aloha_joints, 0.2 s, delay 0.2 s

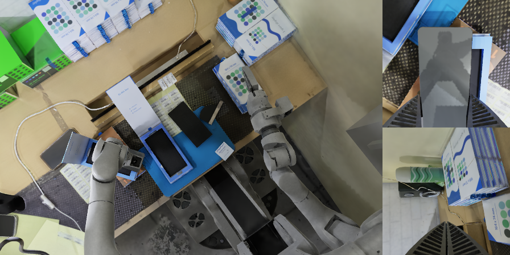R joints -102 3 -15 -128 70 28 -45, 571 -272 180, 88 -32 -35, -32 12 -94, 0. L joints -17 38 129 -76 2 -14 -58, 605 272 66, 14 12 -98, -62 79 1, 69. Camera 393 86 1403, 10 -7 -99, -57 -82 0
[-0.294, 0.661, 2.246, -1.319, 0.038, -0.237, -1.011, 0.57, -1.782, 0.054, -0.266, -2.239, 1.226, 0.491, -0.779, 0.00]

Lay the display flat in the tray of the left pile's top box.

[-0.275, 0.667, 2.249, -1.242, 0.052, -0.305, -0.989, 0.55, -1.782, 0.054, -0.266, -2.239, 1.226, 0.491, -0.779, 0.00]
